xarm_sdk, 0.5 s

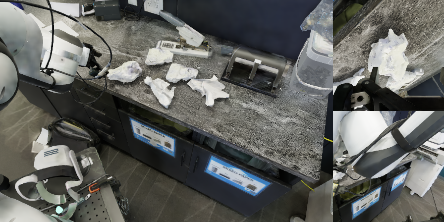R 363 538 131, 60 25 -76, 3 94 34, 88. Camera 281 -221 758, 27 53 -81, 89 -46 0
arm.set_servo_cartesian([363.5, 537.9, 130.8, 155.8, 34.0, 163.9])
arm.set_gripper_position(850)

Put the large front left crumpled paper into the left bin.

arm.set_servo_cartesian([351.8, 517.8, 121.3, 157.8, 33.0, 163.6])
